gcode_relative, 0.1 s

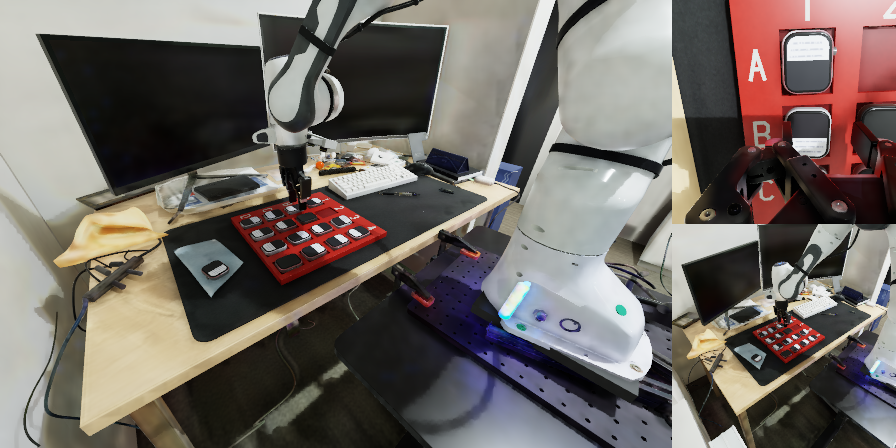R 546 90 38, -3 -2 -100, -98 17 3, 56. Camera -3 475 368, 61 -60 -52, -70 -72 1

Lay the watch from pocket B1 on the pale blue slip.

G91 G1 X0.1 Y-0.2 Z-0.6 A0.0 B0.0 C0.3 S56.5
